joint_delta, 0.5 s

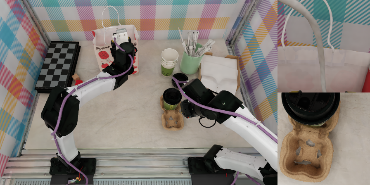R joints 43 57 64 -71 14 27, 188 -189 221, 47 10 -88, 21 -98 0, 19. L joints -38 105 78 19 -48 -10, 489 89 298, 98 19 -10, 19 -98 6, 31. Camera -171 2 949, 51 1 -86, 0 -100 -1

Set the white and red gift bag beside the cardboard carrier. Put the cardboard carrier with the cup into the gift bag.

R625531353636601697494 L530540544517529495499
